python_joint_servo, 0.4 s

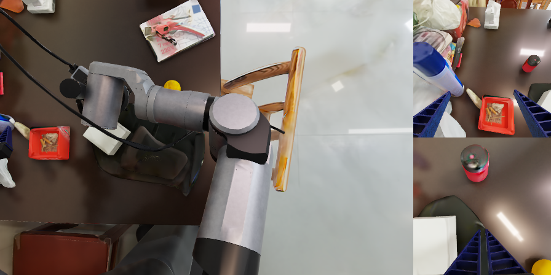R joints -63 -42 60 -91 -56 67 -62, 457 -76 67, 33 23 -91, 57 -82 -1, 10. L joints -8 10 7 -138 15 84 93, 436 218 199, 80 -13 -59, -17 -99 -1, 103. Camera 187 -287 816, 9 0 -100, -33 -95 -3
right.servo_j([-1.095, -0.726, 1.051, -1.588, -0.970, 1.161, -1.086])
right.gripper.move(0.010)
left.servo_j([-0.138, 0.172, 0.118, -2.406, 0.268, 1.464, 1.615])
left.gripper.move(0.103)

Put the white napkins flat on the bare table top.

right.servo_j([-1.154, -0.672, 1.076, -1.786, -0.967, 1.379, -0.875])
right.gripper.move(0.086)
